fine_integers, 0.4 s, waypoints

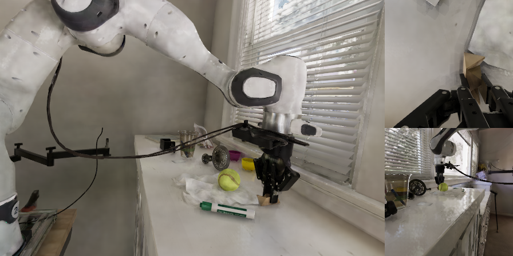R 669 -142 18, 1 0 -100, -12 99 0, 20. Camera 310 -578 246, 29 95 -13, 96 -28 9
66939,-14158,1847,-1937,31293,68,2044

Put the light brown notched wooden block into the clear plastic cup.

65892,-10384,11864,-1962,31382,78,7
